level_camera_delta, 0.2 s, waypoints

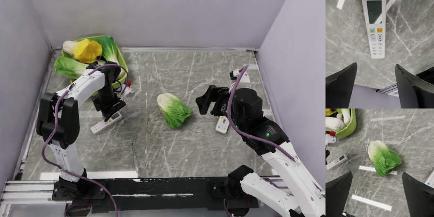R 179 661 433, -33 36 87, 92 33 21, 86. L -231 867 485, -1 100 -3, 61 -2 -79, 64. Camera 961, 2 86 51, 100 -3 0

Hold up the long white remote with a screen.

R500500500 L478538483501499499499
